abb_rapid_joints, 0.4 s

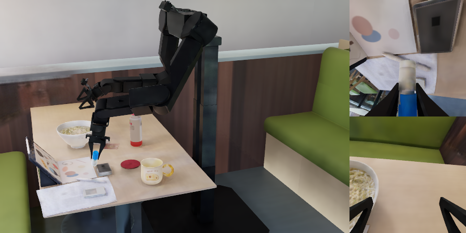R joints -6 8 0 -87 1 1 35, 613 -270 177, 85 -9 -52, -1 -99 16, 99. L joints 41 -23 -47 59 -19 -67 -44, 613 261 101, 24 25 -94, -96 19 -19, 25. Torso joints 0. Base. Camera 794 1914 879, -29 -89 -34, -95 31 0
T_ROB_R: MoveAbsJ [-6.3,8.2,-0.2,-86.5,1.1,0.6,34.7], vmax, fine, tool0;
T_ROB_R: g_MoveTo 99.3;
T_ROB_L: MoveAbsJ [40.7,-23.1,-47.0,58.6,-19.2,-66.6,-44.4], vmax, fine, tool0;
T_ROB_L: g_MoveTo 24.5;
Set_torso [0.0];
Set_base [0.0,0.0,0.0];

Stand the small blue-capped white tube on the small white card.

T_ROB_L: MoveAbsJ [44.2,-24.1,-57.7,55.7,-29.3,-67.1,-40.8], vmax, fine, tool0;
T_ROB_L: g_MoveTo 0.0;
